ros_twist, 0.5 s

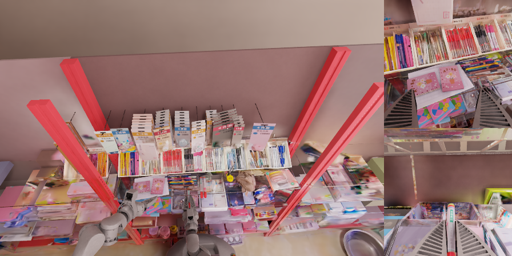R 574 70 87, 98 4 -18, 4 -100 1, 16. L 460 301 377, 72 -20 -67, -27 -96 0, 118. Camera -50 49 1421, 69 -2 -72, -5 -100 -2

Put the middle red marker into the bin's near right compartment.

right_twist: {linear: {x: -0.029, y: 0.001, z: 0.055}, angular: {x: 0.02, y: 0.00, z: 0.00}}
right_gripper: {position: 0.026}
left_twist: {linear: {x: 0.000, y: 0.000, z: 0.000}, angular: {x: 0.00, y: 0.00, z: 0.00}}
left_gripper: {position: 0.119}
